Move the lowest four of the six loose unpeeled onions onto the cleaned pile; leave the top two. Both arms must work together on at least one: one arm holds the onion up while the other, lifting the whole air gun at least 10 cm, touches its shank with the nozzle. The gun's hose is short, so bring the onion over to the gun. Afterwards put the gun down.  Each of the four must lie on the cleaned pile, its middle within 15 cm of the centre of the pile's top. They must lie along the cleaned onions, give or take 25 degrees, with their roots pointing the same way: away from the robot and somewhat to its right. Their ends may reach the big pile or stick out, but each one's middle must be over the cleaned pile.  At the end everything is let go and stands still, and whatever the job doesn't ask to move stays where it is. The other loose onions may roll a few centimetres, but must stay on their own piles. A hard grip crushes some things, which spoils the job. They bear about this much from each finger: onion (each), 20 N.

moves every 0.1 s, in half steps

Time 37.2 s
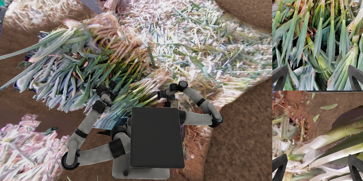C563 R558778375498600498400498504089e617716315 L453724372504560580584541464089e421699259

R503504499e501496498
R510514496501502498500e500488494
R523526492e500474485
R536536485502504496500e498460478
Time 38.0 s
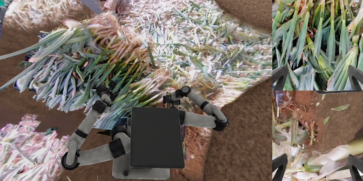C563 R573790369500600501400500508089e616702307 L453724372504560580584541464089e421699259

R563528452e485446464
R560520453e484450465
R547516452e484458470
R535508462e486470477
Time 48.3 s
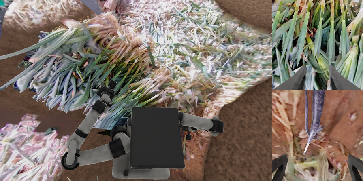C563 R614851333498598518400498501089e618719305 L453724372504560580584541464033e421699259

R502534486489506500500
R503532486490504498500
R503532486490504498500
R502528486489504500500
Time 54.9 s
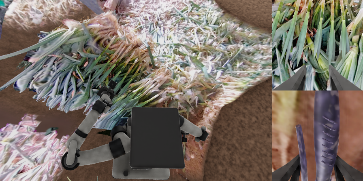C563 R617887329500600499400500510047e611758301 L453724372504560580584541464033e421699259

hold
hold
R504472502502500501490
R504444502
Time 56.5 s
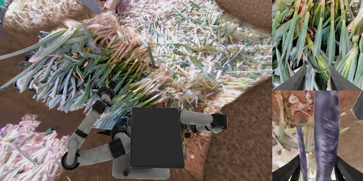C563 R602822339494590542401499487047e611694306 L453724372504560580584541464033e421699259

R481434527516492498490
R498474516507496499490
R497496507
R498498506
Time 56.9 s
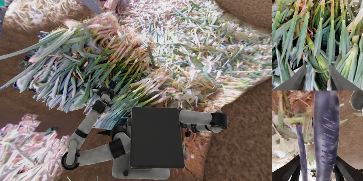C563 R600816341494589546401501485047e608688305 L453724372504560580584541464033e421699259

R498498506
R498498506
R498498506
R498496506
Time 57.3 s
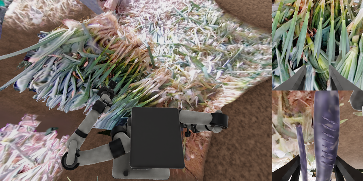C563 R600816341494589546401501485047e608688305 L453724372504560580584541464033e421699259

R498498504
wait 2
L497500503e498496504
L488504513496498500500e497486514
L477506525492496503500e496470531
L469508539488494504500e494454547
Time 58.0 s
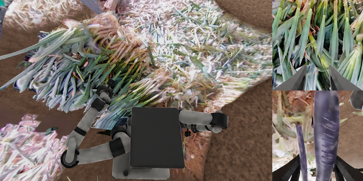C563 R600816341493588546401501485047e608688305 L449725376501563578584541465033e421696263

L467512554485494505500e493444564
L464520567483494506500e497440583
L468528578481494505500e501442600
L478530591481494505500e505444614
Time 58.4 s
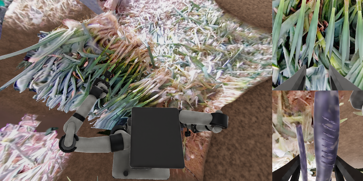C563 R600816341493588546401501485047e608688305 L441728389495572570585540465033e420685279

L491538602481496505500e511450632
L507548611481498503500e517464645
L526556616482500501500e525482652
L547570618482502497500e533500658
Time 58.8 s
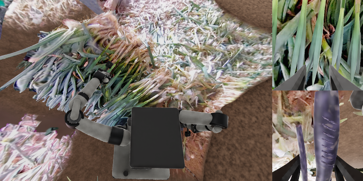C563 R600816341493588546401501485047e608688305 L441737412492580560585537463033e424679307

L566586615483502493500e542518657
L581598608484502491500e549534650
L598606598483502489500e557550642
L613610584484502485500e563562627
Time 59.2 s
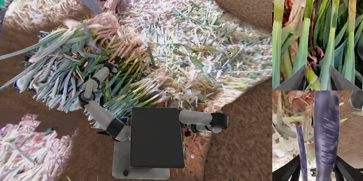C563 R600816341493588546401501485047e608688305 L455754433497586551588527460033e434685335

L618614565483502482500e565568611
L619614548484502481500e566572594
L617606537486500481500e566570576
L611596524486498481500e563566562
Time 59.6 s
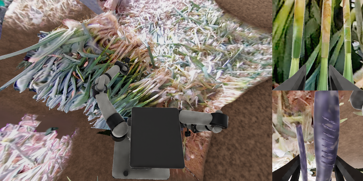C563 R600816341493588546401501485047e608688305 L476775443507590542590512459033e446698353

L601582513488498482500e557558547
L582564505491498485500e547546534
L560548501493498491500e534534522
L538526502496498494500e521522513
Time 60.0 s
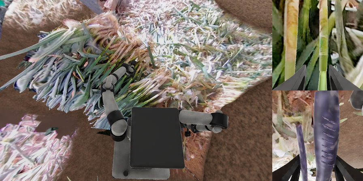C563 R600816341493588546401501485047e608688305 L490787443514592536591502459033e454706359

L518508503e509510506
L503500503
hold
hold
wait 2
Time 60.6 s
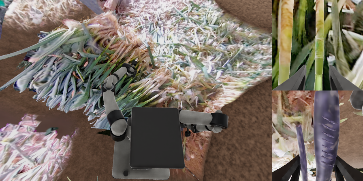C563 R600816341493588546401501485047e608688305 L492788444515592536592501460033e456708360

hold
hold
L508518512
L516534524502502501500
L524546521
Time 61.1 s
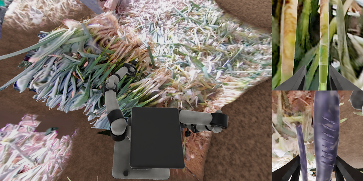C563 R600816341493588546401501485047e608688305 L492792447513592537592503460033e459710361

L526542515
L519528512
L513522510e531508504
L511520509e531506504
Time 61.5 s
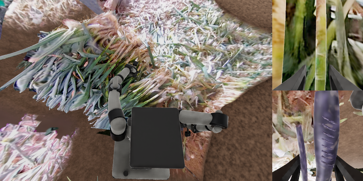C563 R600816341493588546401501485047e608688305 L494798450514592537592502460033e465714363

L510518506
L513514505
L507516503
L506512502
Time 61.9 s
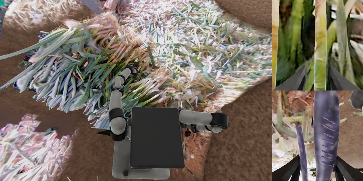C563 R600816341493588546401501485047e608688305 L495801451514592537592502460033e469716364

L507510505
L508510507
L509510506
L508506501499502497495
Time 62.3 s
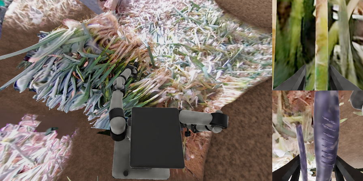C563 R600816341493588546401501485047e608688305 L495803452514592536592502460033e471717364

L508500501501502498495
L504498500501502498492
L502498501501502498492
L504500502500502500492
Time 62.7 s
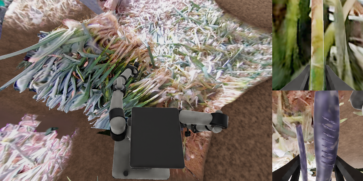C563 R600816341493588546401501485047e608688305 L496803452515592536591501459021e472718364

L502500501500500500492
L498500499500500500492
L498500499500500500493
L504500500500502500494
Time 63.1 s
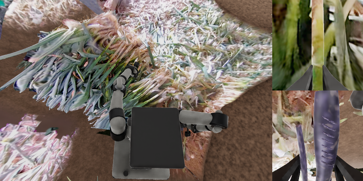C563 R600816341493588546401501485047e608688305 L496803452515592536591501459013e472718364

hold
hold
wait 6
L501474503
L502450505
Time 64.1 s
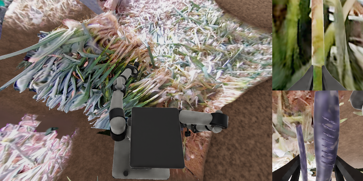C563 R600816341493588546401501485047e608688305 L497801452515592536591501458011e471716364

L523420490497504497500
L540402475494510493500
L545400464491514494500
L544406462491514494500
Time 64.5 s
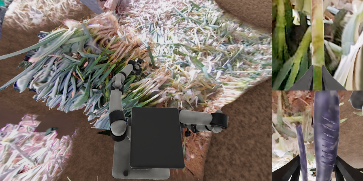C563 R600816341493588546401501485047e608688305 L506784446522593530587495451011e469707362

L556422452490516494500
L567434445490516492500
L567454445490514492500
L558470452493512495500
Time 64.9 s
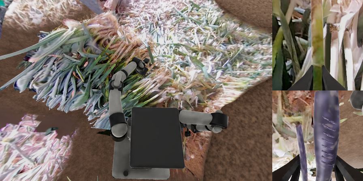C563 R600816341493588546401501485047e608688305 L520773435531593520581486443011e468700360

L549480459494510498500
L552484456493508497500
L555488455493508497500
L558490452493510495500
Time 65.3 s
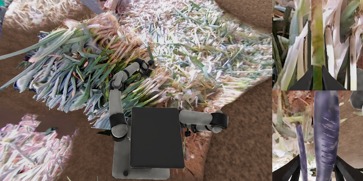C563 R600816341493588546401501485047e608688305 L529771427535593514577480439012e469698359

L563492450495512496500
L561492451495512496500
L560492453495512496500e529486492
L562496454495510496500e531486493
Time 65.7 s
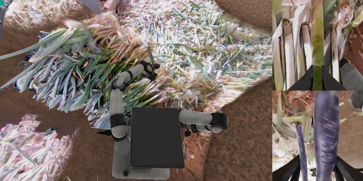C563 R600816341493588546401501485047e608688305 L540771417538592507572475435012e472697359

L566494455493510495500
L566496455494512493500
L564504453494512493500
L565508451492510493500
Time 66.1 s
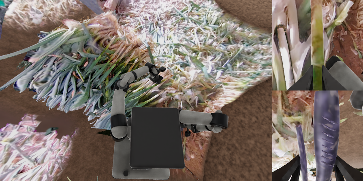C563 R600816341493588546401501485047e608688305 L551772409541591500566470431012e477697359

L568510450492510493500
L565512451494512493500
L564516453494512493500
L564518453492512493500
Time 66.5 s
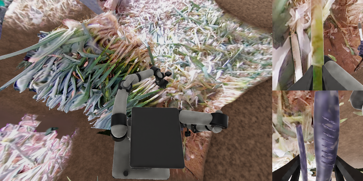C563 R600816341493588546401501485047e608688305 L563776400544589492559465427012e483701359

L564524455492512493500
L562526458492510493500
L557526461494508493500
L539516473496506494500
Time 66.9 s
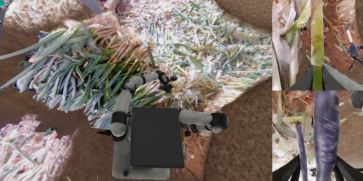C563 R600816341493588546401501485047e608688305 L573781392547587485553459425012e489706360

L531514478495506496500
L526516483497504497500
L523518481497504497500
L525514480497504497500
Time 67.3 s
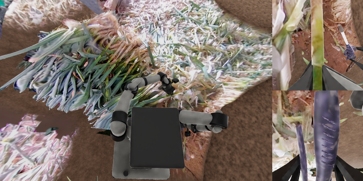C563 R600816341493588546401501485047e608688305 L578784389548586482550457425012e492708360

L519512484
L515508491498502499500
L512508492498502499500
L513508488497504497500
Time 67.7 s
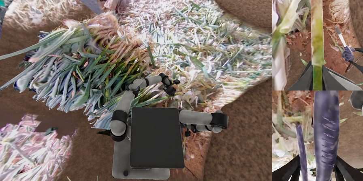C563 R600816341493588546401501485047e608688305 L580786387549585481548456424012e494710360

L514508486
L513508490
L509504495
L503502497
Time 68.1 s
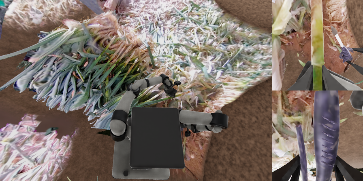C563 R600816341493588546401501485047e608688305 L582787385549585479547454424012e495711359

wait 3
L501500503500500500506
R500500506
R501500513
R500500517 L502498496
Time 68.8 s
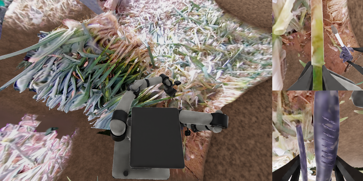C563 R600816343493588547401501484047e608689305 L582787386549585480547455424012e495711359

R499502513
R500502511
R500502511e505506483
R500500511e505506478
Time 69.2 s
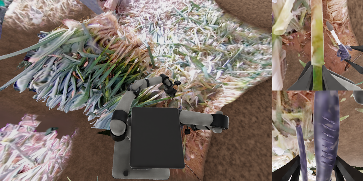C563 R600816346494588547401501485047e609689303 L582787386549585480547455424012e495711359

R497498512
R495500511
R499502508
R499500508
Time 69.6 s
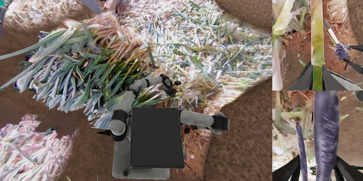C563 R600816348493588547401501484047e609690302 L582787386549585480547455424012e495711359

R500498506
R501496507
R503496510e503502482
R501496509e504504480
